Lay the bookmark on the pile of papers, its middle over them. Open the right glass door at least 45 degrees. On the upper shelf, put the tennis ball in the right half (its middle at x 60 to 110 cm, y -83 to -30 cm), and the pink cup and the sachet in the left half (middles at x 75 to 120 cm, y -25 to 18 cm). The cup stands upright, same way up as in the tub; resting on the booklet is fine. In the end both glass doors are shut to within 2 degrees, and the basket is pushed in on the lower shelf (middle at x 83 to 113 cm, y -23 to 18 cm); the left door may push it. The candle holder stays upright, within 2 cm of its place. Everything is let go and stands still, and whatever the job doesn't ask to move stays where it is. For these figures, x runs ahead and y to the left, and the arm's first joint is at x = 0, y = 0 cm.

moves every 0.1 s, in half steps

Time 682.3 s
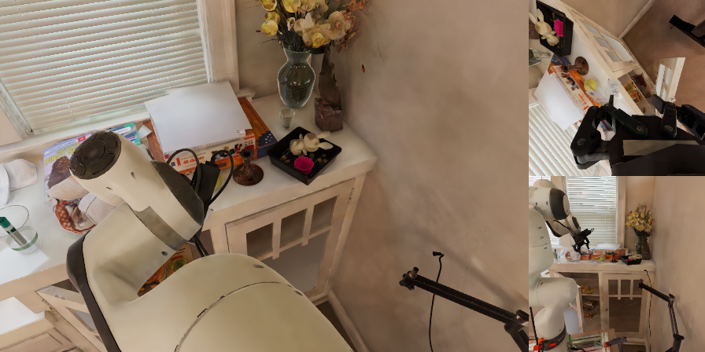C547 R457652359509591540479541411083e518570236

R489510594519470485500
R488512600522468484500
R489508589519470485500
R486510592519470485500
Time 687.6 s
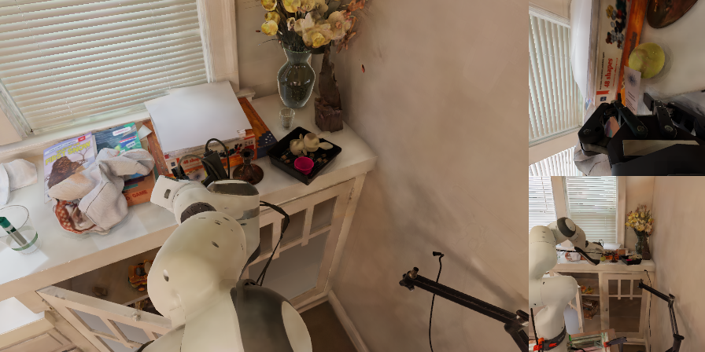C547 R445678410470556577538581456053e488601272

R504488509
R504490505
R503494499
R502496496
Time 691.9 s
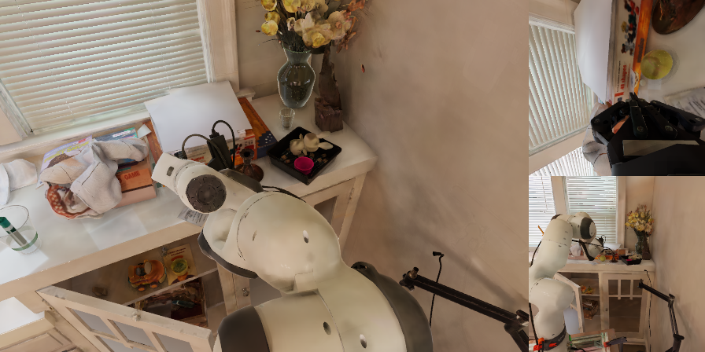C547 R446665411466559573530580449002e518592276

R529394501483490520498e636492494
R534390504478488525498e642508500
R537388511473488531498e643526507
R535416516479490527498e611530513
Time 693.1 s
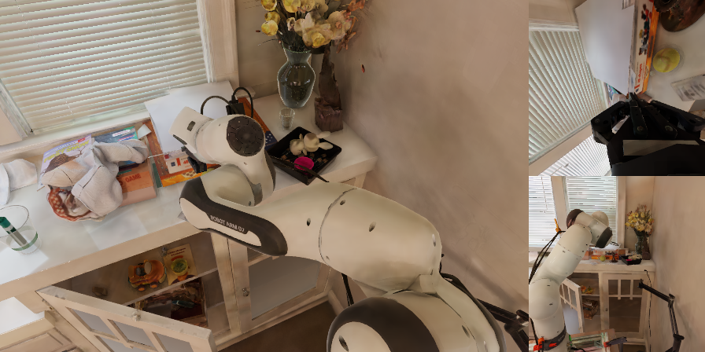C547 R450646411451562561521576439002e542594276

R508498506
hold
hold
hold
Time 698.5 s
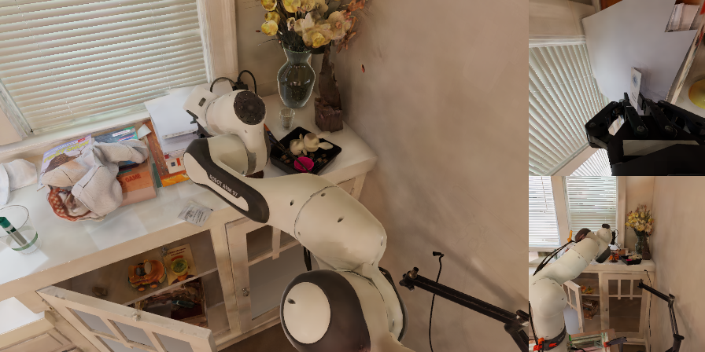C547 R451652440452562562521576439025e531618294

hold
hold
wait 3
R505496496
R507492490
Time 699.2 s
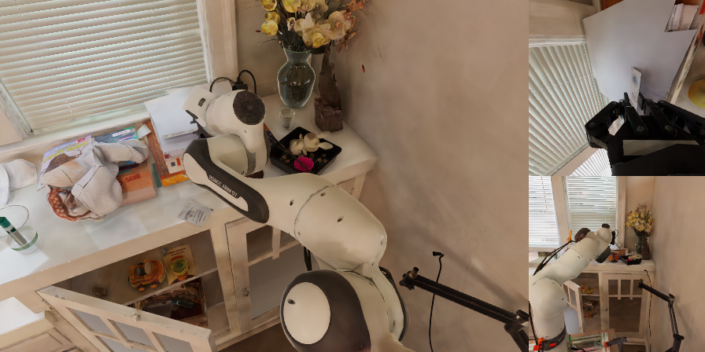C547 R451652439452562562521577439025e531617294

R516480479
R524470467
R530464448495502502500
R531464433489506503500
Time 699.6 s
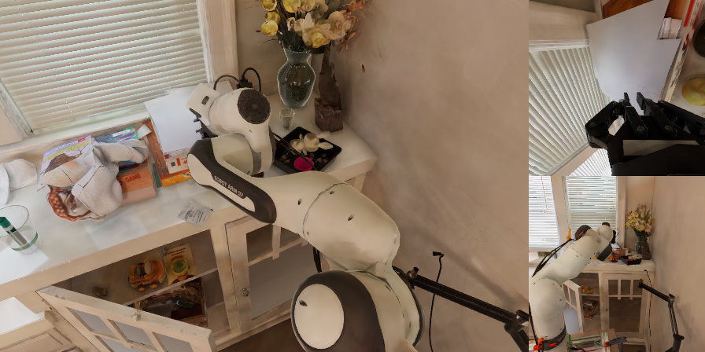C547 R455648436453562563520576439025e535612291

R524476415479516505500
R515490402469524507500
R508500394464530508500
R506506390460534508500
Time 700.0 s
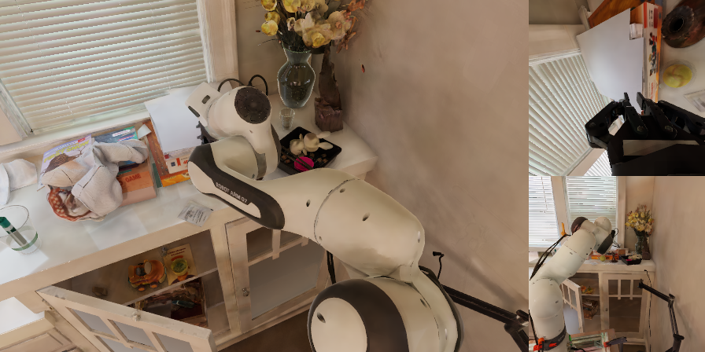C547 R458646425458568560508569428025e539601283

R511510388458536507500
R513508389457536505500
R513506389457536505500
R510502390457536505500
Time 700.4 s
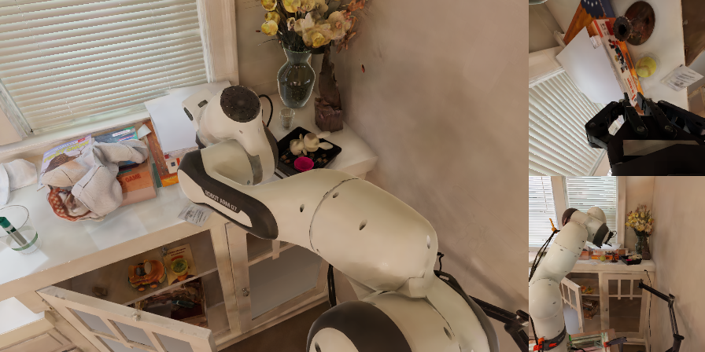C547 R460649411465578552490552415025e537591274

R506500390459536505500
R501496390461536506500
R498496388460534508500
R493496388460534508500
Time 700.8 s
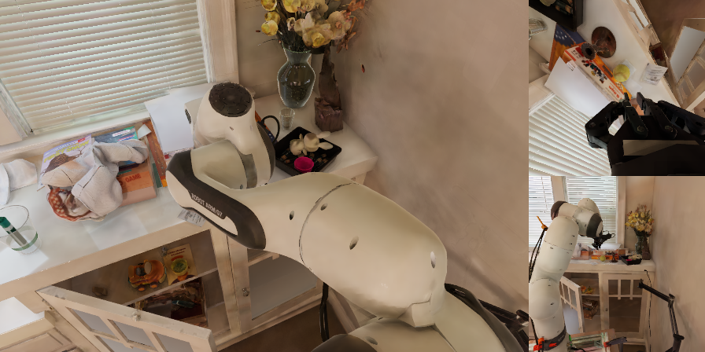C547 R463652397473587542469533411025e534583265

R490498389462530507500e462454430
R486498389462528507500e461458432
R484504388466524505500
R484508388467522503500
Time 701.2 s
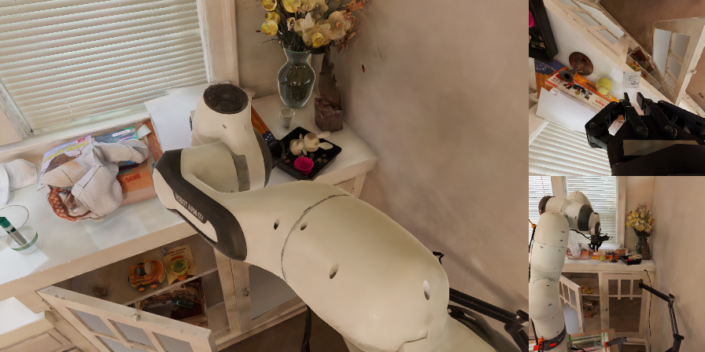C547 R465655383476593529452515413025e530578257

R481502416477512501500
R476508417481508501500
R469514414481506501500
R467512422483502502500
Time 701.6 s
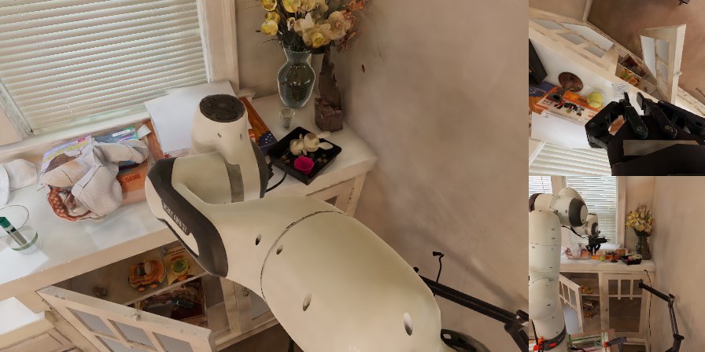C547 R467659372479595521444506417025e526574250

R464518418485496499508
R463524415486494497508
R460528416488492496505
R459534415489488494505
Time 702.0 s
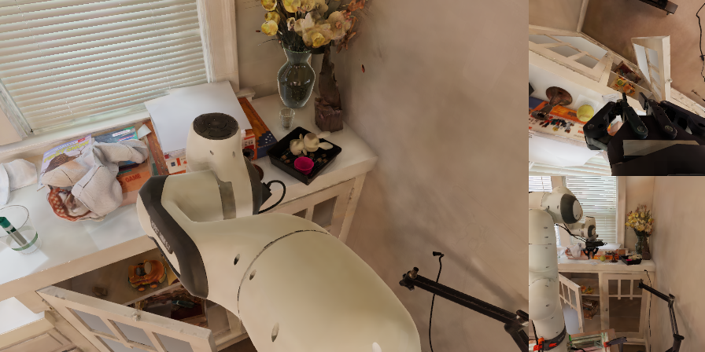C547 R467666362483597515442502419034e522573245

R459540415492484494505
R456544416492482494500
R457528435496482495500
R454528437497480496505
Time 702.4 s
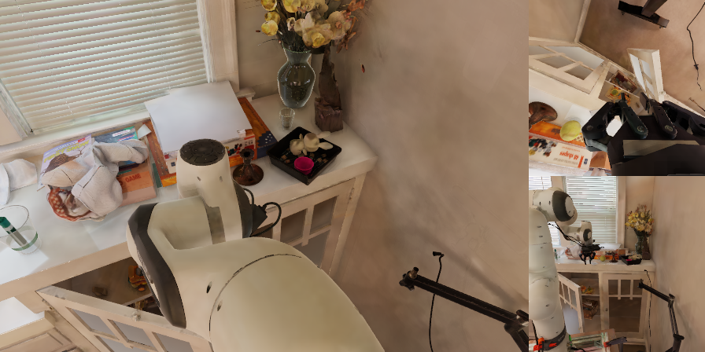C547 R467675351489599509443501418039e518572240

R451532438498478499505
R446540431498476499500
R446530444500478500500
R445532442498478499505
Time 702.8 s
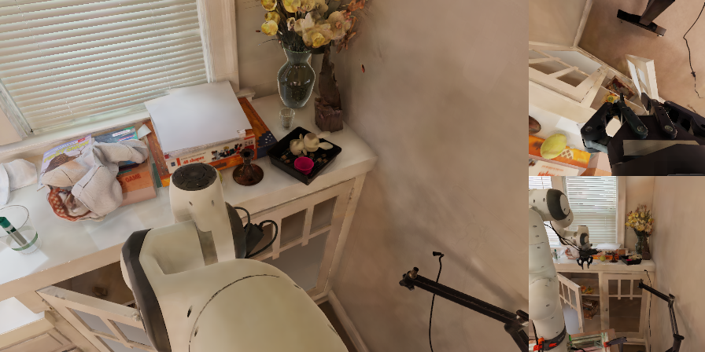C547 R467683343492600506446501416044e515571237

R444534439498478499505
R441542431497476496500
R442530443498478499500
R444534443499478497504
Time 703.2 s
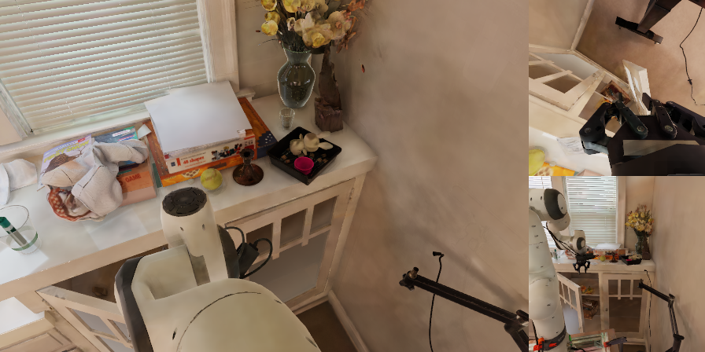C547 R466692334496600503449500414048e514571236

R444538443497478496500
R443546436497478496500
R442534451498480499500
R441544462499480502500
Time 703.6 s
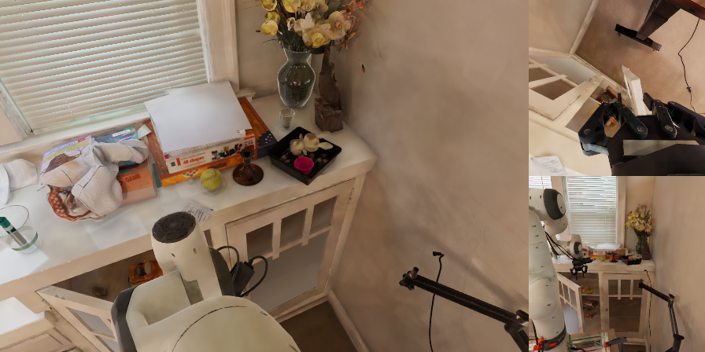C547 R467700325502600501452502412053e513571236

R441556471498482504500
R435572473497482505500
R428584478494484511500e567534626
R425590483494486515500e559544633
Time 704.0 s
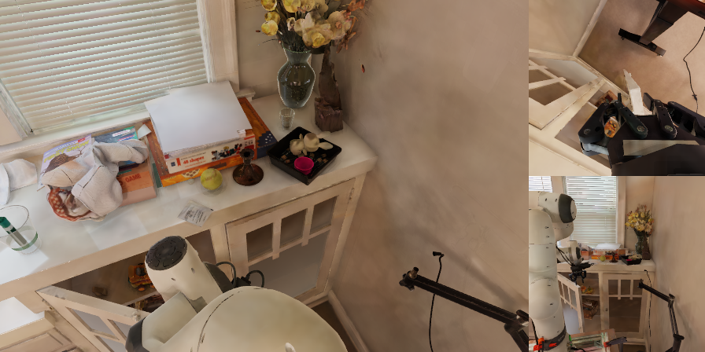C547 R467711322506600503455505411053e519573245

R429588490494488515500
R429570481495492513500
R427550471495496513500
R424522456497500510500
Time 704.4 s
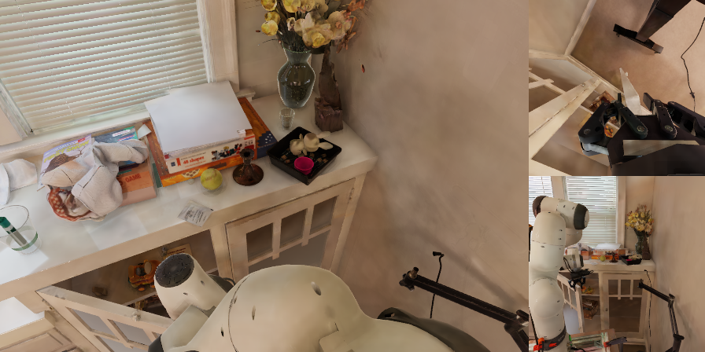C547 R465722318503600499452501412053e524577256

R425504445501504507500
R423492432502506505500
R418488414502508505500
R419484413502508505500
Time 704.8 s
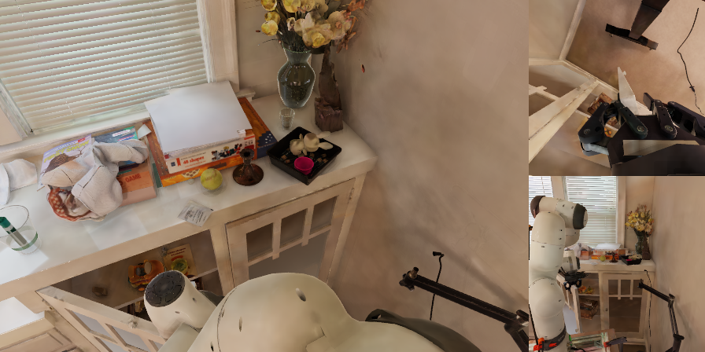C547 R460724309502600499445500417053e522577255

R417482409503508504500
R417480409503510504500
R415480408504510505500
R424480429504506505500
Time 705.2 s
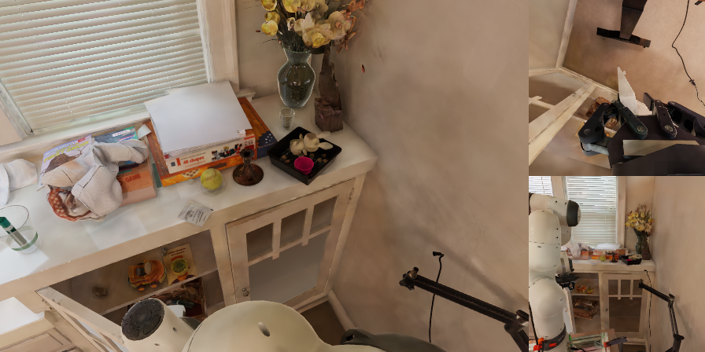C547 R454724296502600499437500423053e517575249

R420480429504504505500
R416480427503506504500
R410482417502508505500
R415482429502504505500
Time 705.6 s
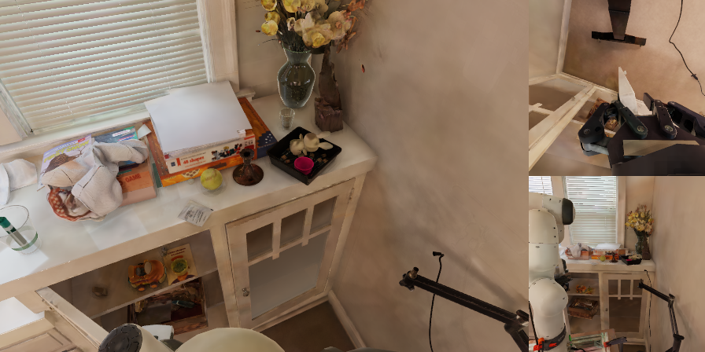C547 R449724287503600500430502428053e514574245

R408482425501502507500
R403482422501504507500
R398482415501506507500
R407482428499502506500
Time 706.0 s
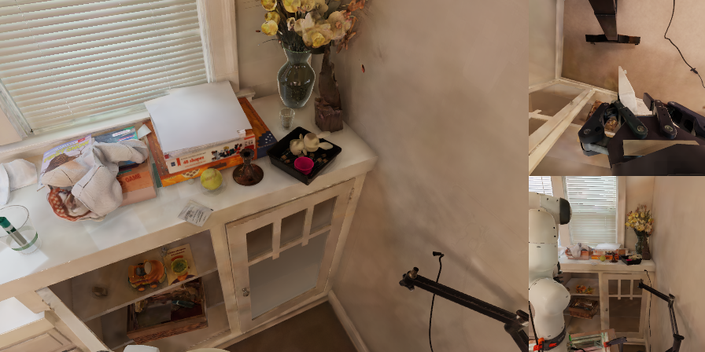C547 R442724278503600500425502434053e511573243

R400482427499500506500
R396484427499502506500e474510511
R390484426499502506500e471514521
R397486435
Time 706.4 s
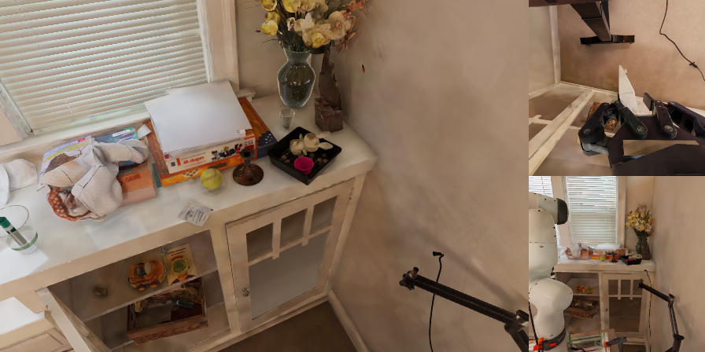C547 R435724269502600502420503440053e509573242

R399486438497498505500
R406488446495498504500
R413490450495496502500
R420492454495494502500
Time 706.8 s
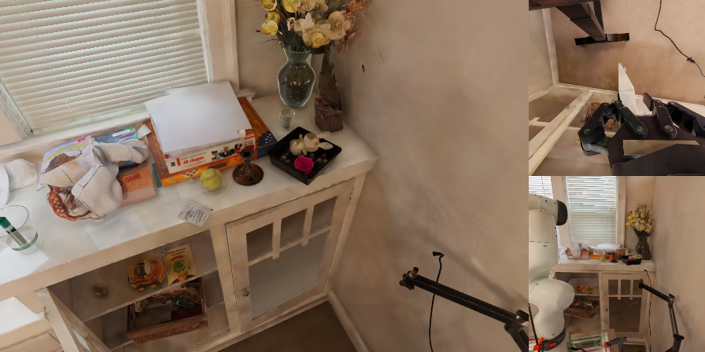C547 R428723264500600502418502443053e506574243

R426492457495494502500
R431492459495492502500
R435492461496492500500
R438490463496492500500
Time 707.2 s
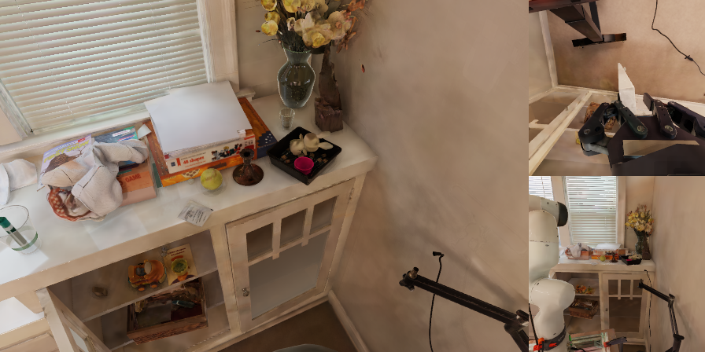C547 R425723261500600502416501446053e505575244

R438490463496492500500
R438490463496490500500
R442490468496490500500
R445490471496490500500
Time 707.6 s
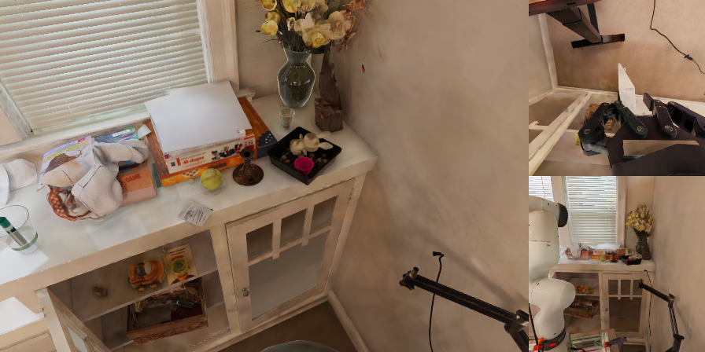C547 R423723259500600502415501447053e504576245

R450490474496488500500
R454490476496488500500
R454490476497488501500
R454490476497488501500
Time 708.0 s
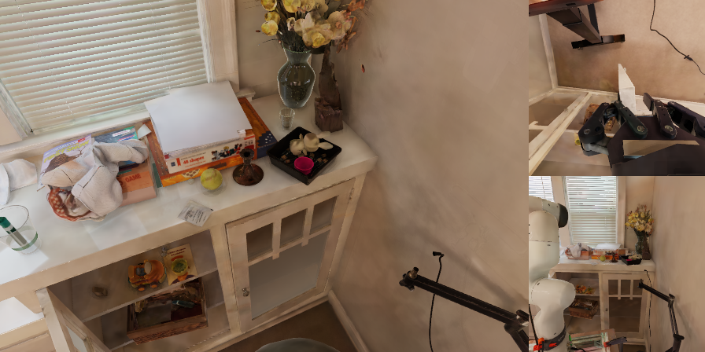C547 R421723258501600502416502446053e503576246

R455490479496490503500
R463490485496492503500
R478494495
R493498501
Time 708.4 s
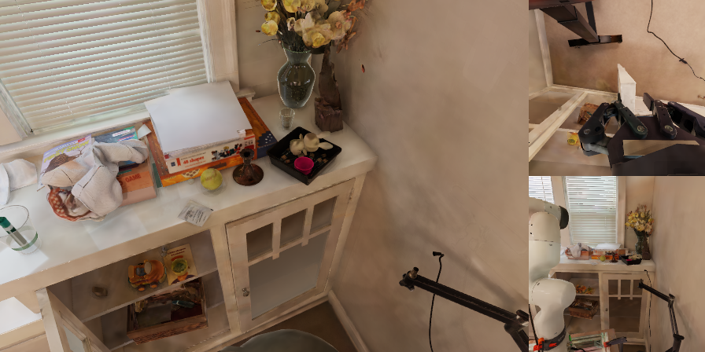C547 R416722256500600500418500443053e502577248

R505500503
R508502502
R510500503
R509500505
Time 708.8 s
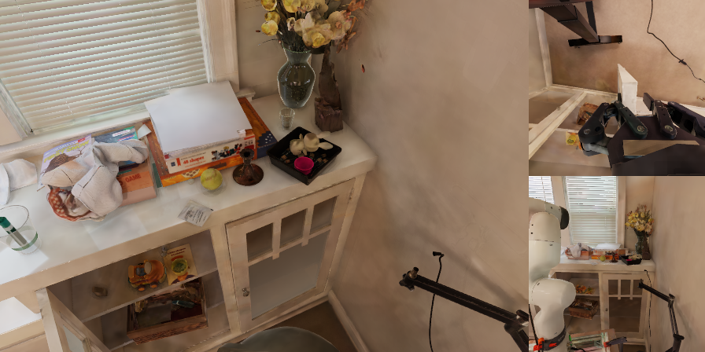C547 R416722256500600500418500442053e502578249

R507500504
R508500502
R507500499
R505500498
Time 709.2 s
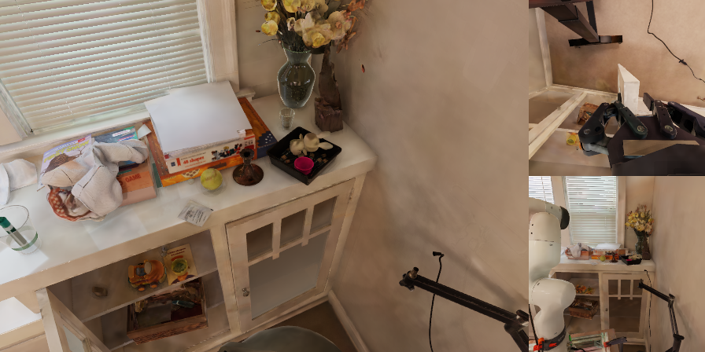C547 R416722256500600499418500442053e502578249

R504498497
hold
hold
hold
hold
